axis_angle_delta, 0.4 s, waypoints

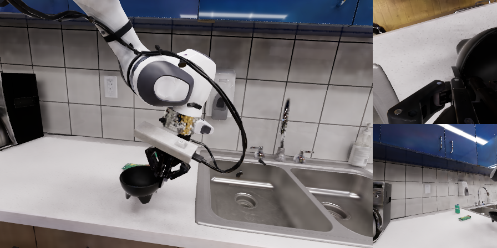R 363 -234 103, 5 26 -97, 20 94 26, 7. Camera -77 -346 382, 97 11 -24, 13 -99 6

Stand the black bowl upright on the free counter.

position: 10.0 12.6 -0.7; rotation: -0.17 0.07 0.98 10.6; gripper: 0.0
